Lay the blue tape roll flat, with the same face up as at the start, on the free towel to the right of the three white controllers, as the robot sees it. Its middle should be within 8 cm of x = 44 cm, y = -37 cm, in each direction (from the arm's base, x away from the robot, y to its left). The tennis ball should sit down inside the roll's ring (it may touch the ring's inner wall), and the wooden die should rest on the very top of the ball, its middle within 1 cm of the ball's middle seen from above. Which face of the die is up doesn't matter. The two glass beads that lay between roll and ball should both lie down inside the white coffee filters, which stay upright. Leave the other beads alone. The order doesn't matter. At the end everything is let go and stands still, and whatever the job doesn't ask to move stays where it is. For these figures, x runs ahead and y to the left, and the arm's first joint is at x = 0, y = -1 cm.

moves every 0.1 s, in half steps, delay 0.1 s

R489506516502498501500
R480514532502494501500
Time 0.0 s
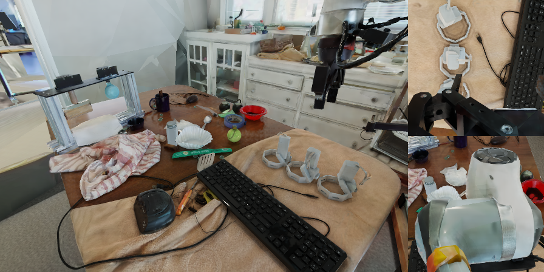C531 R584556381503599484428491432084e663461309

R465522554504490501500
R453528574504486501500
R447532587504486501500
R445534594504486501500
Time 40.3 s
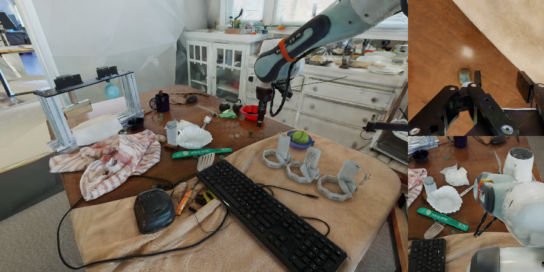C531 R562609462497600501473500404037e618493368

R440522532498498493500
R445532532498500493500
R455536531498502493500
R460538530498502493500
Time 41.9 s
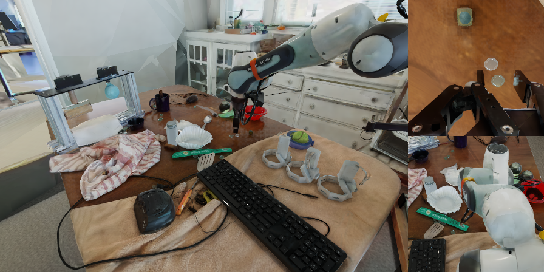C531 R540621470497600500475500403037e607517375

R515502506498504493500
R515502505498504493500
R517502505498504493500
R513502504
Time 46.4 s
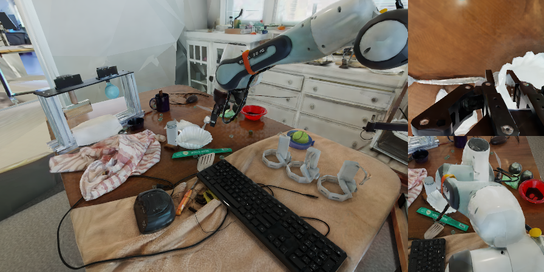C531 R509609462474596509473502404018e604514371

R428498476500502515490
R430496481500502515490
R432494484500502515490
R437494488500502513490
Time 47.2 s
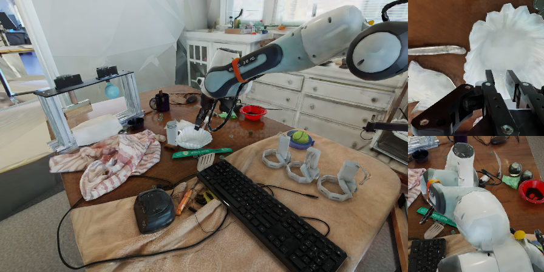C531 R494610457465593512472502404018e599519369

R469494493498502508490
R469494493498502508490
R469494493498500508490
R469494493498500508490
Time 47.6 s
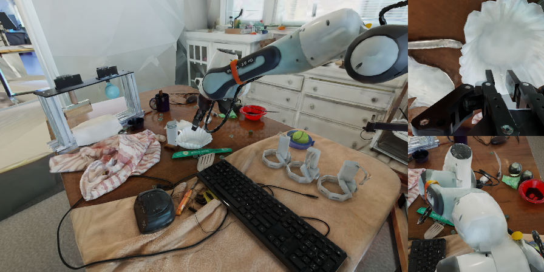C531 R491610456464592512472502404018e598520369

R475494495498500506490
R480494496
R484494497
R487492496
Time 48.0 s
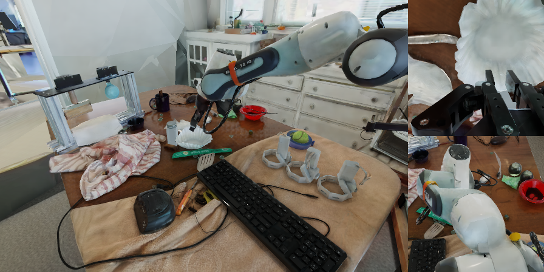C531 R489610456463592512472502404018e597521369

R488492497
R490494497
R494496498
hold
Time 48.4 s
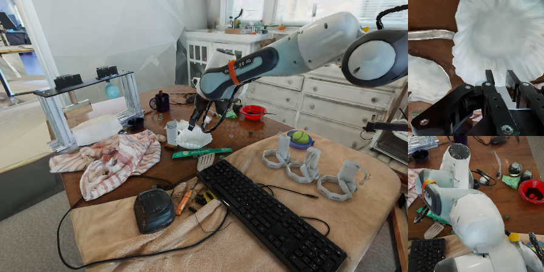C531 R488609455461591512471500404018e597522369

hold
R506502500
R506502500
R504500499
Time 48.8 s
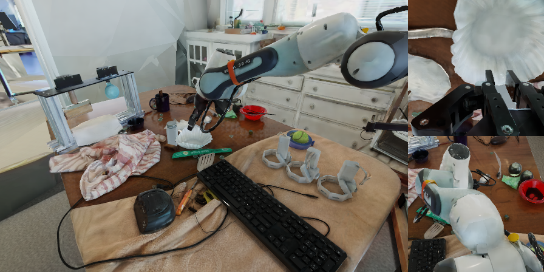C531 R488609456461591512471500404018e597522369

R504500499
R503500497
R503500497
hold
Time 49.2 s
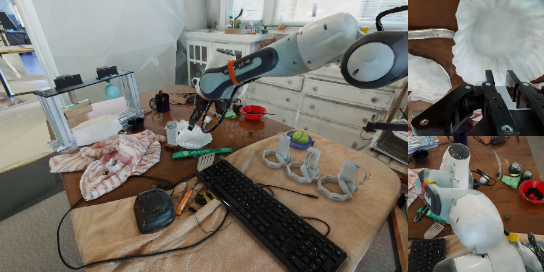C531 R488609456461591512471500404018e597522369

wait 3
R498512499
R496526499499500502490
R494550498501500504490
R490570499502502507490
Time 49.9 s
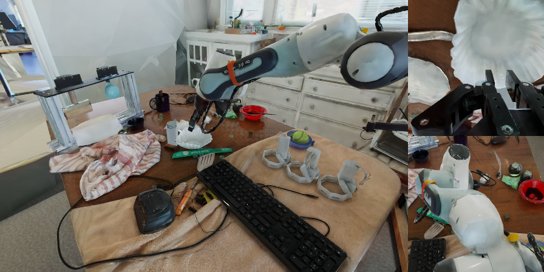C531 R488612455462592511472499404018e597523369

R487572502504502507490
R484566504506502508490
R484550506504502507490
R483536508504502507490
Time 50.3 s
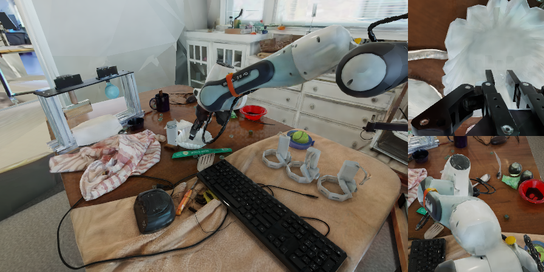C531 R488622454462592511472499404018e596528369

R483518509504502507490
R484508512504502507490
R485500510504502507514
R485498508504502507512
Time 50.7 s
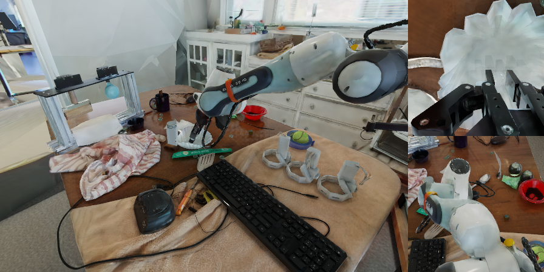C531 R488624454461592511472500404021e595530369

R486500506504500507512
R488500507504500507505
R488482505502500507500
R493462502
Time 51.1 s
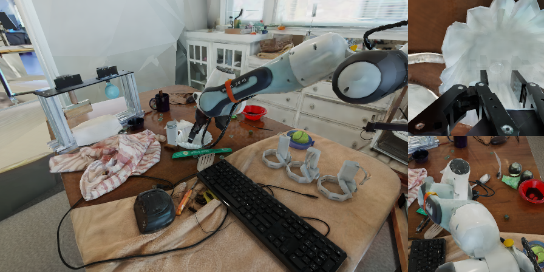C531 R487624455460591513472501404030e595530369

R507420504
R521386506498500499500
R555400510495502490500
R588430507489502480500
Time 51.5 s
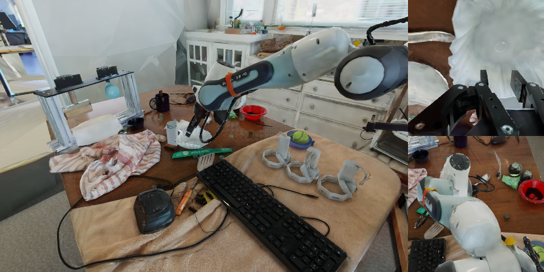C531 R485612458457589515471502404030e597526370

R615466507487502473500
R603488504489502474500
R605500504490502472500
R610504503490500470500
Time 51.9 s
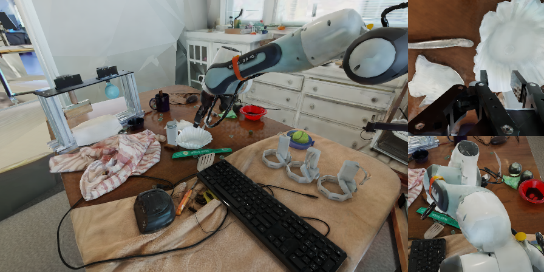C531 R497608461464593511470500405030e600520371

R619502508491500468500
R605498506493500473500
R608500509493500473506
R612504508492500471506
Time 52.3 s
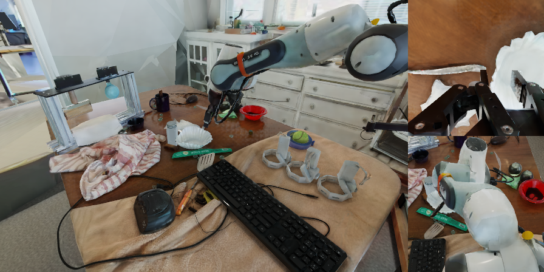C531 R508610464473596508469499405031e602518372

R620508511491500468500
R602504507493500473500
R593514509493500473500
R584520506495500474500
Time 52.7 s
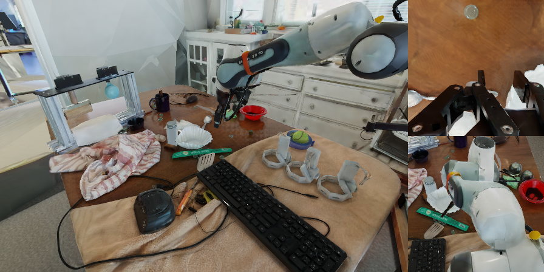C531 R520613467483598504469499405036e604518373

R575526506495500475500
R566526509496500478500
R559526511496502480500
R549520512497502482500
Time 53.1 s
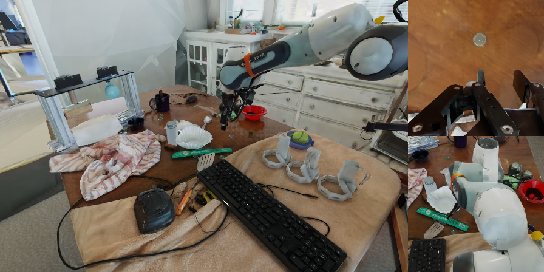C531 R528617467491600501469498405036e604519374

R542518513499500483500
R538514511500500485500
R536514511500500485500
R537512509500502485500
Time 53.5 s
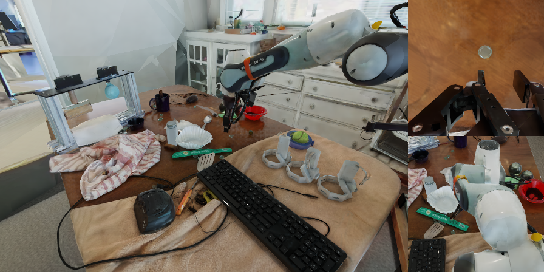C531 R530620468494600500469498405036e604522375

R538512511500502485500
R538512511500502485500
R535508510500502487500
R529504507500502487500
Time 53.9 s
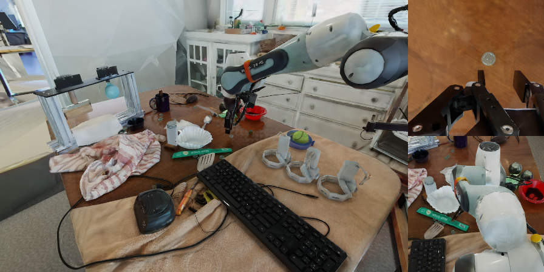C531 R532622468495600500469499405036e604523375

R527498506499502489500
R527496506501502490500
R527496508501502490500
R527496506501502490500
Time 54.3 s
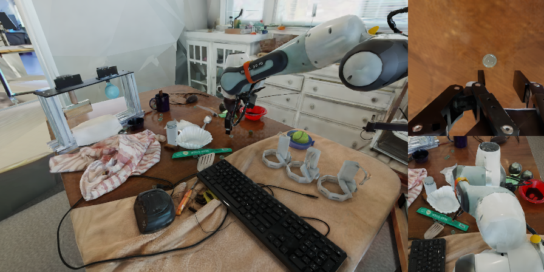C531 R532622468497600500469499405036e604524376

R522496504500502492500
R514498502500504494500
R506498500
hold
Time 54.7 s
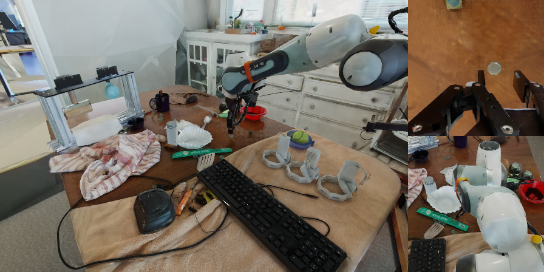C531 R535621469500600500469500405036e604524376

hold
hold
hold
hold
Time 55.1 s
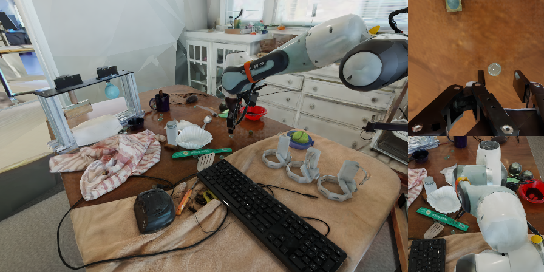C531 R535621469501600500468500405036e604525376

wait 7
R502516501
R502532501
R502538501
R499538504
R498530508
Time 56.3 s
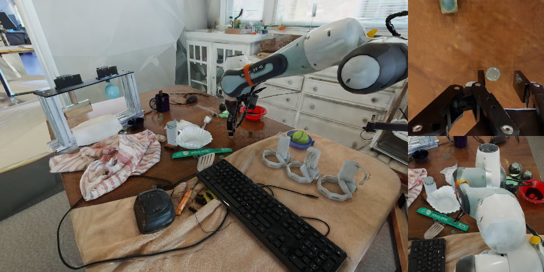C531 R536626468502600498468499405036e604527376

R495524511
R494514513
R494508513505500504500
R494504513505500504500
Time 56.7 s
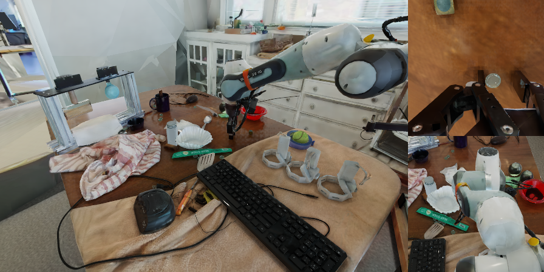C531 R536629468502600498468499405036e604529376

R495502511505500504500
R495502511505500504464
R497504512505500504464
R498504508503500503467
